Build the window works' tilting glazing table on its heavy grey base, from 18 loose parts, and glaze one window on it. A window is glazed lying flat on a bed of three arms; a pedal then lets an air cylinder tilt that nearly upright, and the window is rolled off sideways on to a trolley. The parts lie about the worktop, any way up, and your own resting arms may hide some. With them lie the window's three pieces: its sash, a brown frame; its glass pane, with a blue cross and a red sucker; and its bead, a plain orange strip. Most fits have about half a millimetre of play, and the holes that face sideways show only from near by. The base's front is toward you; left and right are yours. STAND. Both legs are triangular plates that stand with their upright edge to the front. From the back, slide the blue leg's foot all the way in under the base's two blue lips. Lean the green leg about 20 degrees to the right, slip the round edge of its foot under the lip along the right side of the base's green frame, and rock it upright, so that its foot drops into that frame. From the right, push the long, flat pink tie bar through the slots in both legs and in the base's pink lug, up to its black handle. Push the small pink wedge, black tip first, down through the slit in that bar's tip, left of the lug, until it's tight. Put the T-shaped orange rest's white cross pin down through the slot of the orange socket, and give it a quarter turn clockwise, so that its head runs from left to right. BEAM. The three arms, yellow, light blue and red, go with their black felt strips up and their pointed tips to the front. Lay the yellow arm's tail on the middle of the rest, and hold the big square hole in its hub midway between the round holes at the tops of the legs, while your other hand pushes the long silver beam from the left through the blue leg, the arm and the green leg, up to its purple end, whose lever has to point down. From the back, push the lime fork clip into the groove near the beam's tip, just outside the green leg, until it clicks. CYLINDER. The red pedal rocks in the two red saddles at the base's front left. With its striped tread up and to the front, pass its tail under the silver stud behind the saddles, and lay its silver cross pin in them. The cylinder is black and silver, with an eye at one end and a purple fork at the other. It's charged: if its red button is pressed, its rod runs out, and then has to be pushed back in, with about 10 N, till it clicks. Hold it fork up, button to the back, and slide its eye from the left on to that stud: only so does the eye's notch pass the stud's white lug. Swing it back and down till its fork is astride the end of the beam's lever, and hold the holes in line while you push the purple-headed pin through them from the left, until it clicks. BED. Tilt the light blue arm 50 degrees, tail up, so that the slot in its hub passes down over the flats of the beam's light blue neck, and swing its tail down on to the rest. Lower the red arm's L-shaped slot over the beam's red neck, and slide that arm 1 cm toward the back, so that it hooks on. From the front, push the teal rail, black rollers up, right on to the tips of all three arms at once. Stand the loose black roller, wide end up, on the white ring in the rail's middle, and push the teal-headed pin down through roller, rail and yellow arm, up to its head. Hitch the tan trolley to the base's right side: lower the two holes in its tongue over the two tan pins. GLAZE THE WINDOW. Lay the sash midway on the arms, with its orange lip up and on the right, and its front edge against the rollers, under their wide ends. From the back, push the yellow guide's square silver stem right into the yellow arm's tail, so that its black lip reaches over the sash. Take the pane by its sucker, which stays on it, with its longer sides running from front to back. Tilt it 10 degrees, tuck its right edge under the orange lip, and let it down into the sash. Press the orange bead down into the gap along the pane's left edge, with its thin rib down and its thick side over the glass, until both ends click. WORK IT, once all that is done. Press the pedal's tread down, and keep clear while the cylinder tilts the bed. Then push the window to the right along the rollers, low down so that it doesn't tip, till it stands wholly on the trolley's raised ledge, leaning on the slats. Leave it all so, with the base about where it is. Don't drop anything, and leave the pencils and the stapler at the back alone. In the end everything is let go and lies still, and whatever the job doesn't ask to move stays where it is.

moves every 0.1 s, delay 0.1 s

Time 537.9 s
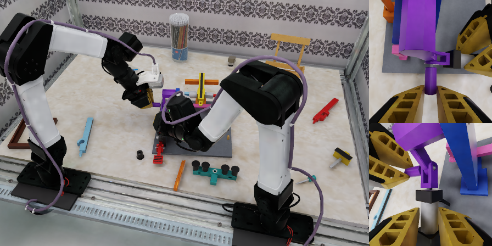C543 R474671437454548575583554517023 L465665449553585495493499400014

R494496498501497502490 L507498499496502497490
R493496498501497502490 L508498499496502496490
R493495498501497502490 L509498499496502495490
R492495498501496502490 L510498500497502495490
